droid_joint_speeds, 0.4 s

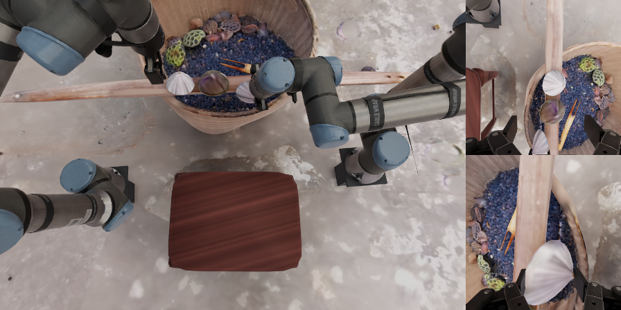R joints 3 -81 -109 -78 66 176, 223 -83 470, 40 5 -91, -91 -10 -41, 64. L joints -140 -77 -76 -108 100 221, 191 171 705, 24 0 -97, 97 0 24, 87. Camera -242 24 1282, 29 -2 -96, -8 -100 -1

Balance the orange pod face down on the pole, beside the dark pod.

[-0.48, -0.20, 0.45, -0.22, 0.70, -0.46, 0.72, 0.00, 0.00, 0.00, 0.00, 0.00, 0.00, 0.00]
